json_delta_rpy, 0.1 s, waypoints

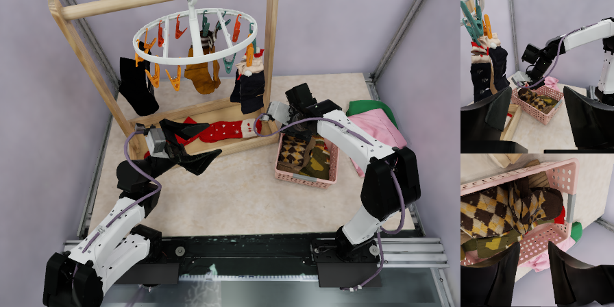R 379 -205 150, 50 -1 -87, 81 -35 47, 45. L 218 96 354, 38 -84 39, -92 -40 2, 83. Camera -158 16 955, 48 4 -88, 0 -100 -4

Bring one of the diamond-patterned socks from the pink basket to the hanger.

{"right": {"position": {"x": 2.2, "y": 1.5, "z": -21.4}, "rotation": {"roll": 0.5, "pitch": 0.8, "yaw": 2.3}, "grip": 0.50}, "left": {"rotation": {"roll": 0.0, "pitch": 0.2, "yaw": -0.1}}}
